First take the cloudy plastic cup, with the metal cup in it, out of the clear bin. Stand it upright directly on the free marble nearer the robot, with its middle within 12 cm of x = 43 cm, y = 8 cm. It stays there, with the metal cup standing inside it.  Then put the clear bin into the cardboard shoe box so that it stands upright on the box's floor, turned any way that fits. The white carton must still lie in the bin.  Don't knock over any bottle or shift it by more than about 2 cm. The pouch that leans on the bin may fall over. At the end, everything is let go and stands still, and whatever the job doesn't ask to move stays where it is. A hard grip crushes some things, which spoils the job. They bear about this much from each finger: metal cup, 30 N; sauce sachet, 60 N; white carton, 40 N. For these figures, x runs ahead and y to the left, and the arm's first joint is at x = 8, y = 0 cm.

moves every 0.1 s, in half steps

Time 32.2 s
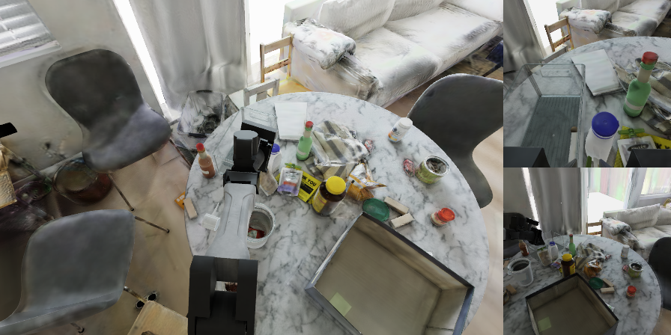C557 R507656364532547582593500463025

R497484549509504498500
R495482538506502499500
R495486532
R495488530
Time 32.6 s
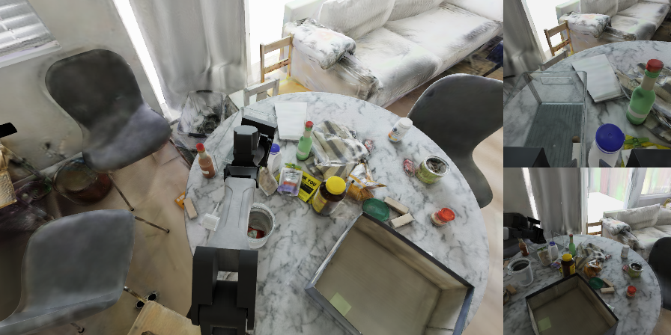C557 R508655368533545583593500463025

R495492530
R496496528
R494500525
R495500521
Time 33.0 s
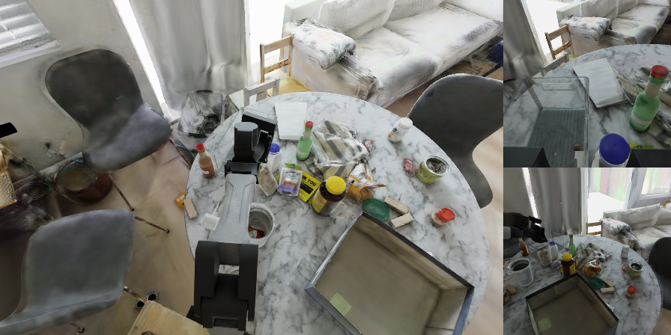C557 R508655372533544584593501463025

R494500515
R493500511
R494498507
R494498507
R494498507
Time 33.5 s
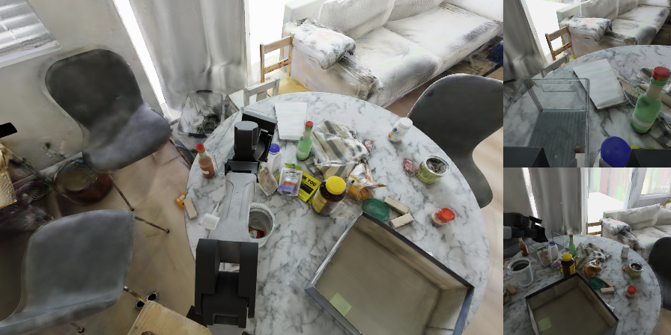C557 R508655373533543584593501463025

R492498506
R493500503
R494504499
R499506498
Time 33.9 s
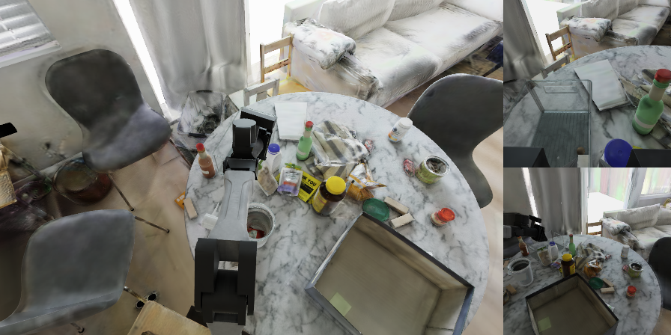C557 R507655373533544583593501462025

R502506499
hold
hold
R502496500
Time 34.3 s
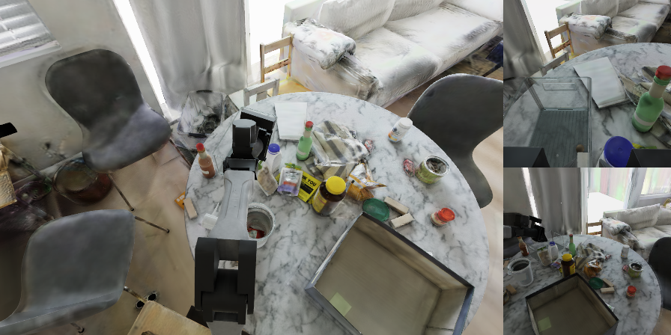C557 R507656373533545583593501462025

R502496500
R502496500
R502496500
hold
R502496500
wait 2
R501514502
R503532503
R503550505502500499496
R503568505
R502568500
